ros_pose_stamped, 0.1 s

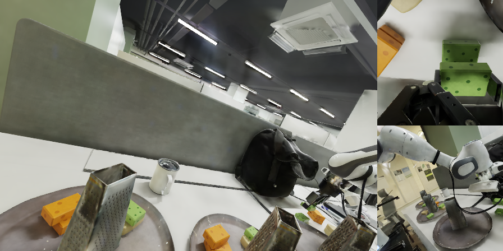R 631 -434 76, 23 -1 -97, -4 100 -2, 61. Camera 312 513 346, 88 -45 -16, -37 -86 36
pose: {position: {x: 0.6308, y: -0.4339, z: 0.0758}, orientation: {x: -0.019, y: 0.993, z: -0.007, w: 0.117}}
gripper: {position: 0.0608}

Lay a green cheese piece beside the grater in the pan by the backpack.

pose: {position: {x: 0.6281, y: -0.4310, z: 0.0737}, orientation: {x: -0.022, y: 0.993, z: 0.003, w: 0.112}}
gripper: {position: 0.0199}
